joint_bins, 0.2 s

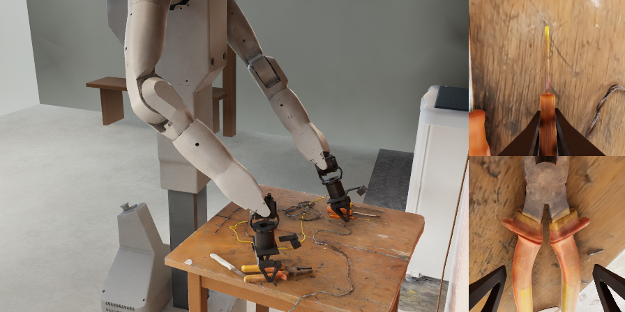R joints -20 -45 60 57 -43 -39 15, 442 -422 22, 7 6 -100, 42 -91 -3, 88. L joints 35 0 -66 -21 71 18 -15, 623 11 17, 42 -9 -90, -4 -100 8, 14. Torso joints -37. Base. Camera 784 -1745 886, -30 89 -34, 95 32 0

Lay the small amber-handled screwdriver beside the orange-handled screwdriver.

128 129 129 126 128 129 128 132 128 128 128 129 128 128 127 92 128 128 128 128
